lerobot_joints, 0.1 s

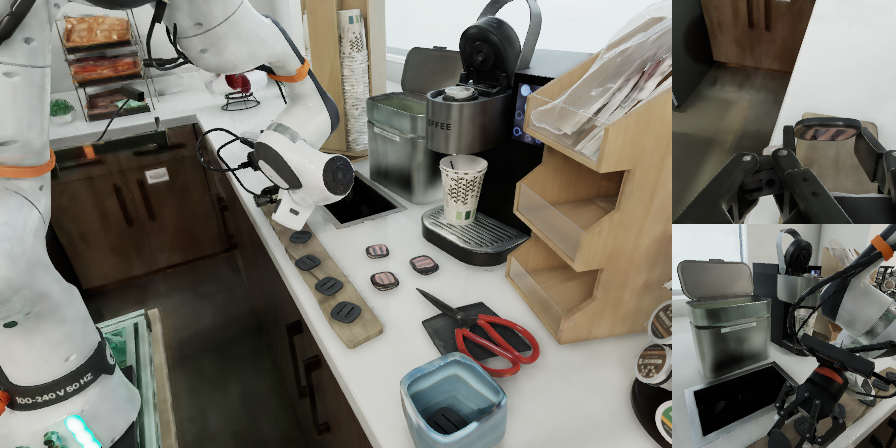R joints 1 21 20 -133 83 124 30, 413 369 50, -16 89 -43, 98 18 0, 45. Camera 206 -551 478, 32 81 -49, 91 -42 -9
{"j1.pos": 1.3, "j2.pos": 20.7, "j3.pos": 20.1, "j4.pos": -132.8, "j5.pos": 82.9, "j6.pos": 123.6, "j7.pos": 29.7, "grip.pos": 53}

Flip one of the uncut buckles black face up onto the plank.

{"j1.pos": 1.2, "j2.pos": 25.1, "j3.pos": 20.0, "j4.pos": -129.8, "j5.pos": 83.7, "j6.pos": 122.9, "j7.pos": 28.6, "grip.pos": 5}
